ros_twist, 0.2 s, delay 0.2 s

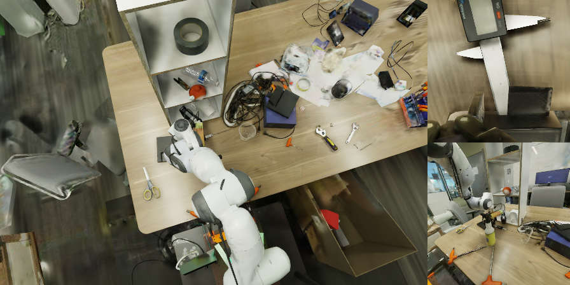R 637 153 13, -1 1 -100, -99 14 1, 80. Camera 239 118 1427, 26 -8 -96, -25 -97 2

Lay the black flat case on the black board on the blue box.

twist: {linear: {x: 0.002, y: 0.009, z: -0.002}, angular: {x: -0.01, y: -0.01, z: 0.02}}
gripper: {position: 0.080}
